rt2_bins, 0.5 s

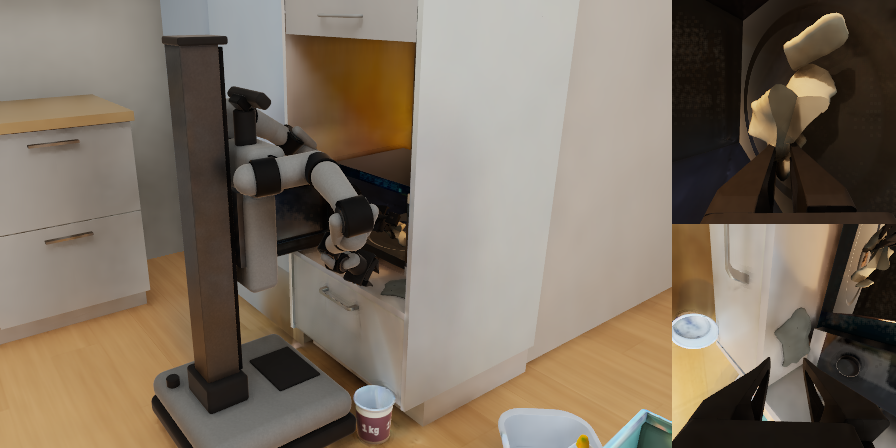R 300 -170 73, 73 15 -67, 65 15 74, 41. L 601 90 83, 76 -10 -64, -64 -20 -74, 12. Camera -739 -1424 840, 55 76 -34, 81 -58 0

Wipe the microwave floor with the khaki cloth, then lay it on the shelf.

0 128 128 128 128 128 128 136 138 86 127 108 129 121 255
